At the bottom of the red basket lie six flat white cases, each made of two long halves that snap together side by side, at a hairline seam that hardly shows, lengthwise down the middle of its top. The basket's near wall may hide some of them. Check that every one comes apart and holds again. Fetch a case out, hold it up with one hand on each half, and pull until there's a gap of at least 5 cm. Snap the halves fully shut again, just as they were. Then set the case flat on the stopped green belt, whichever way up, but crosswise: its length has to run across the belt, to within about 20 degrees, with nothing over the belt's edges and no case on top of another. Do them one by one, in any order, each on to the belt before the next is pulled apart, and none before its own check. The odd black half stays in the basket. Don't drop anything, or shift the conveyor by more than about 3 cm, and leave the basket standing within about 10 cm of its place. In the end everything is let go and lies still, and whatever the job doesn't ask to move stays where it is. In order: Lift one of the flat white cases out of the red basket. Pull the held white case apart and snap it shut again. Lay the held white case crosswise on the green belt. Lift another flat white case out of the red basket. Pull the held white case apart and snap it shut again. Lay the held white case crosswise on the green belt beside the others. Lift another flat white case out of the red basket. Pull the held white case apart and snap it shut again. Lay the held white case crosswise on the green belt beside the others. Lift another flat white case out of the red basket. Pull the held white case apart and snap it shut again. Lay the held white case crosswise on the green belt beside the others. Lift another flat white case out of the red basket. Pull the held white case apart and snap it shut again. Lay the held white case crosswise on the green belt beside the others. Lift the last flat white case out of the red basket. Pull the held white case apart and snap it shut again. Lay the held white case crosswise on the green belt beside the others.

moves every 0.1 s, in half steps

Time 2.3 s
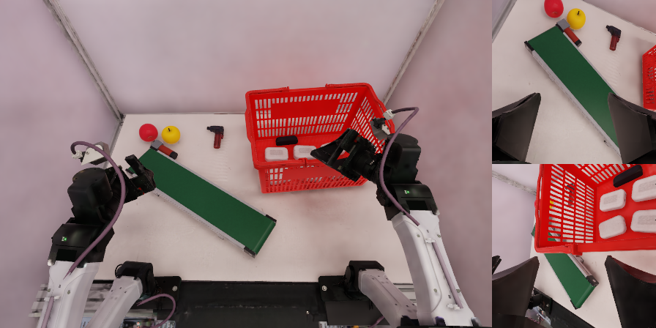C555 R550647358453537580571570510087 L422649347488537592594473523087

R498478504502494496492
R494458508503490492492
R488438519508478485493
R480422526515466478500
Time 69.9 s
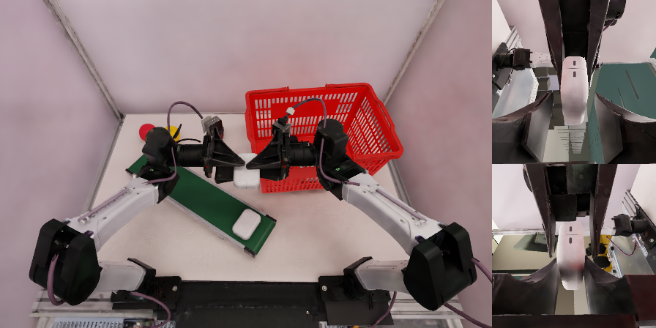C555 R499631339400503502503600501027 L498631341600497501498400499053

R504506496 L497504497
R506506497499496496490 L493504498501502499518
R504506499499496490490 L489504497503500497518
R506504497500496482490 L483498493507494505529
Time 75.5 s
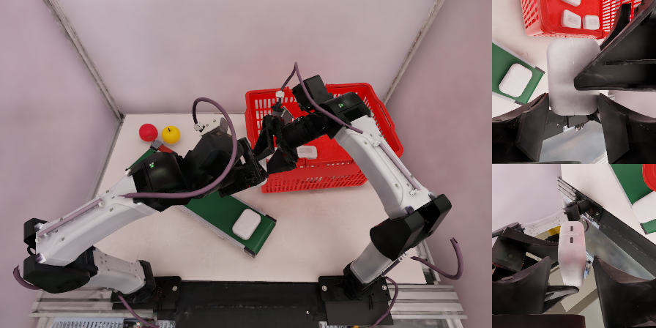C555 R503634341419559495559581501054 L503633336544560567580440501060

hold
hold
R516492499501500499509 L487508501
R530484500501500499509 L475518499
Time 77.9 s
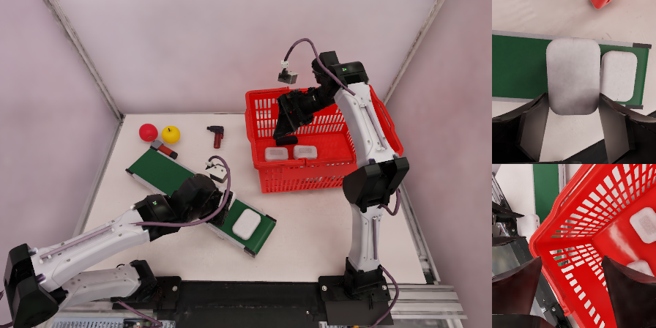C555 R523650382425565510549545574078 L477681339539569561587495450060

R535586557528472480500 L508550509507516499490
R535594560529468479500 L517536509507512493490
R533578548525474483500 L519524510506510489490
R534582553528472480500 L518514508503506492490
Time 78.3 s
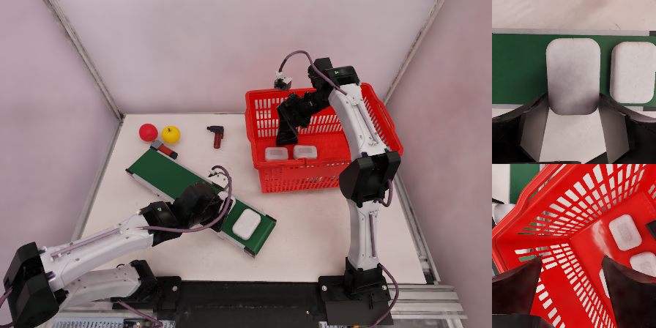C555 R525660389428569509541533585078 L477688339540568561584499446060

R534582553531470480500 L518500508502506490490
R532574544526474482500 L518496508502504490490
R530590545524472479500 L515498505500504492490
R532600547524470479500 L514500504498504491490
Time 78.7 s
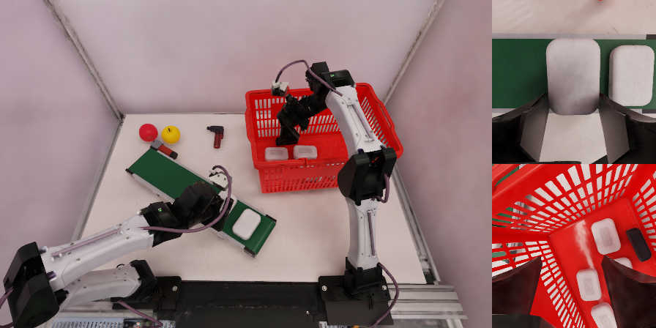C555 R527667394431571510531518593078 L478687340542567562584498445060

R529588544521474481500 L511502501497502494490
R526598544521472478500 L506506500
R525602545520470477500 L503506497
R523598541520472477500 L500506497
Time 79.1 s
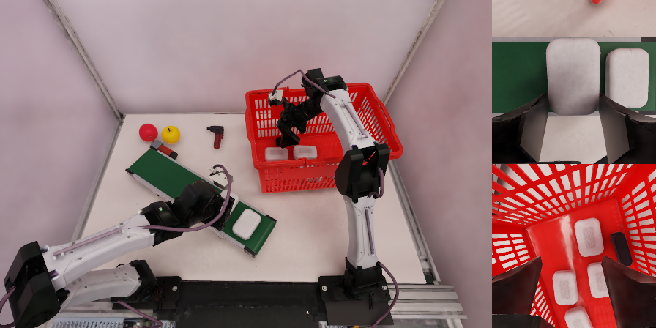C555 R528677400435575509520505598078 L479687340544566561583496444060

R519600536515474478500 L499504499
R518594529512478481500
R514584525511480482500
R512578519508484485500
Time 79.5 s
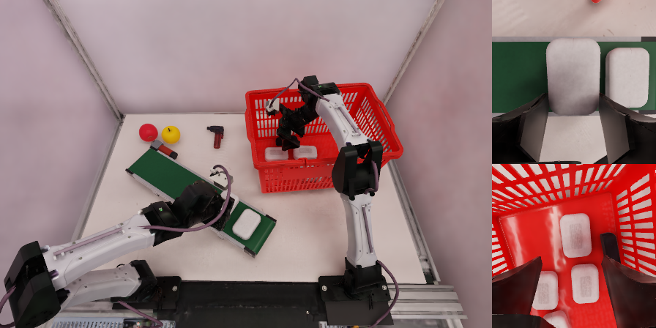C555 R530687405439578510511496599078 L479688340544566561583496444060

R511568512505486488500
R508562506501490489500
R508556503499492490500
R508556500498494491500
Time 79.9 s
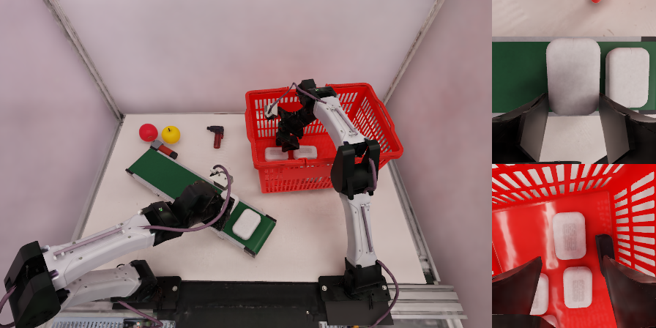C555 R530691407440579511507492599078 L479688340544566560583496444060

R507556496495494491500
R507556496495494491500
R507552496496494493500
R509550495496496493500
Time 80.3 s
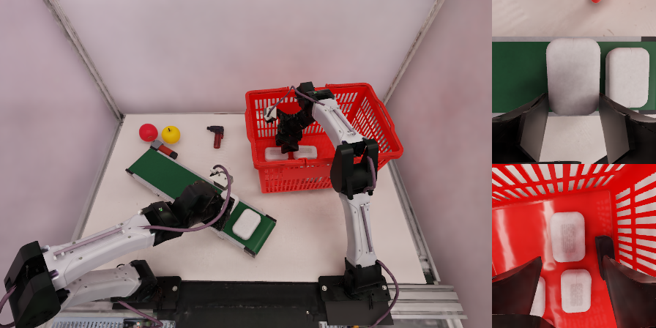C555 R530695408441580510506492599078 L479688340544566560583496444060

R509546492493496493500
R509536495495496494500
R509528495496496493500
R509528495495496494500
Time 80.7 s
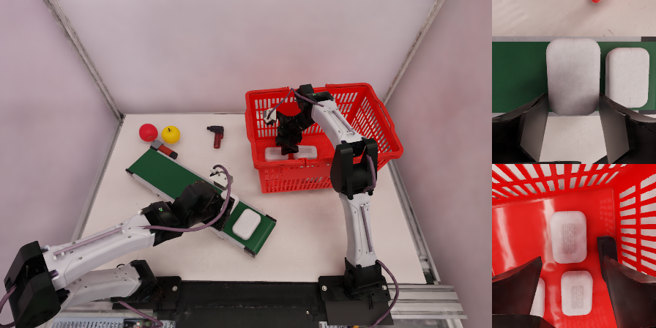C555 R530696407441580510505492600078 L479688340544566560583496444060

R507528493495498494500
R507528493495498494500
R507526493495498494500
R506520495496498496500
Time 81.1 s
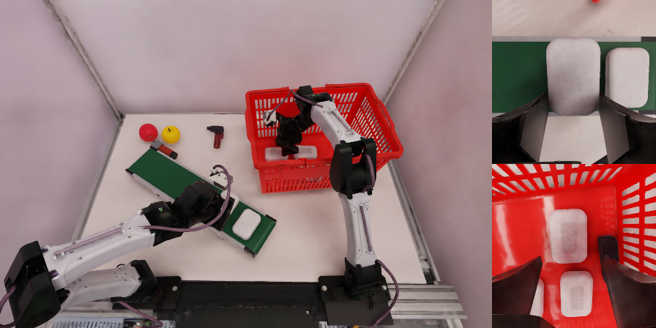C555 R530698408442581509505492600078 L479688340544566560583496444060

R505514493
R502504493
R502500493
R502500493
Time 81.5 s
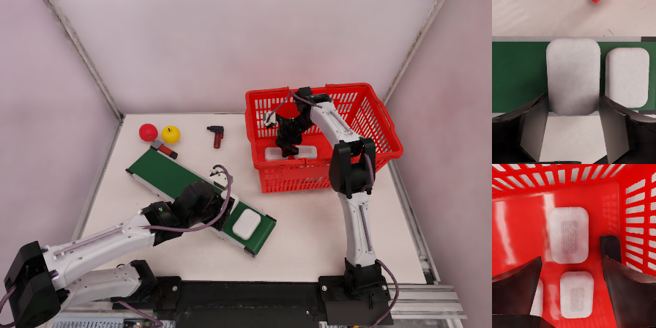C555 R531700407443582508504493600078 L479688340544566561583496444060

R500498494
R499496496
R499494499
R500494500
R500494500
R499494501
R499494501
R499494501
R500508503500500506500 L500512500497500503490
R500520503501498513500 L500526500494502508490
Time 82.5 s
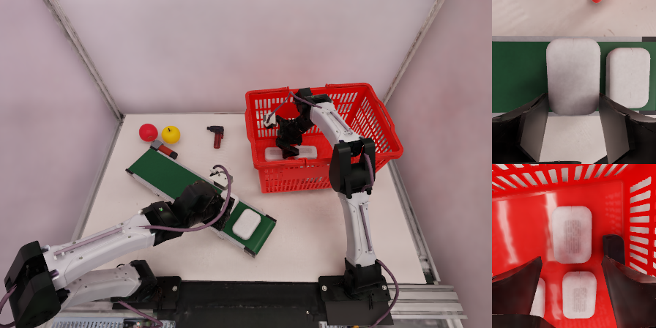C555 R531700407443582507504494600078 L479688340544566561583496444060

R500536506502498514500 L500536500491502511490
R498542510505498517500 L500540500491502511490
R497530521509498516500 L500532500492502510490
R500522527511500515500 L501526499494502505490
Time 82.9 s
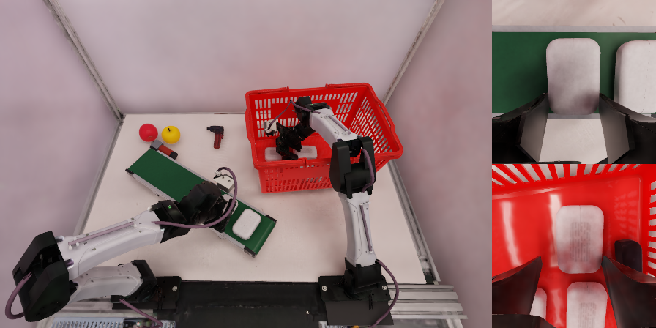C555 R531708405440580504503497600078 L478695340538573557584499445060

R497520521508500512500 L503518500496504504490
R498520518507500510500 L506514500497504503490
R498514515505500509500 L507506502
R499510514505500509500 L507506502
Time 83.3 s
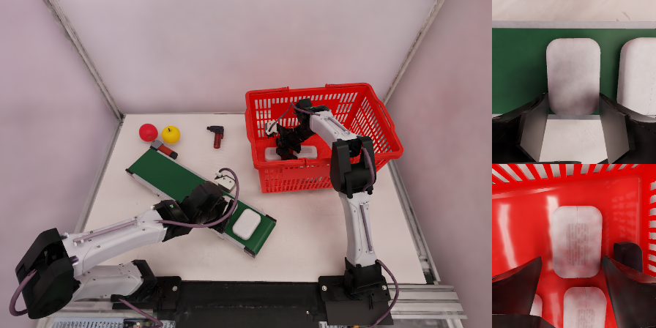C555 R530711406439579506503495600078 L478696340537574556584500445060

R501506513504500507500 L507506502
R502506511502500509500 L507506502
R502502511502500509500 L508506500
R502502511501500507500 L507506502
